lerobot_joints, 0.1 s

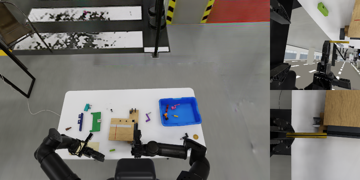R joints -48 -34 83 -120 -134 7 -90, 236 -19 61, 0 -1 -100, 3 -100 1, 15. L joints 90 130 22 -85 110 22 -77, 188 199 115, -34 -93 -16, 7 -19 98, 104. Camera 55 -30 1339, 49 2 -87, 1 -100 -2
{"right_j1.pos": -47.7, "right_j2.pos": -34.3, "right_j3.pos": 83.4, "right_j4.pos": -120.1, "right_j5.pos": -133.7, "right_j6.pos": 7.1, "right_j7.pos": -89.7, "right_grip.pos": 15, "left_j1.pos": 89.8, "left_j2.pos": 130.2, "left_j3.pos": 22.0, "left_j4.pos": -84.6, "left_j5.pos": 109.6, "left_j6.pos": 22.0, "left_j7.pos": -77.0, "left_grip.pos": 100}

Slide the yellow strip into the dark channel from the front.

{"right_j1.pos": -46.8, "right_j2.pos": -30.5, "right_j3.pos": 86.1, "right_j4.pos": -118.3, "right_j5.pos": -131.1, "right_j6.pos": 0.1, "right_j7.pos": -89.7, "right_grip.pos": 0, "left_j1.pos": 91.1, "left_j2.pos": 131.9, "left_j3.pos": 21.4, "left_j4.pos": -82.0, "left_j5.pos": 107.3, "left_j6.pos": 22.7, "left_j7.pos": -81.3, "left_grip.pos": 100}
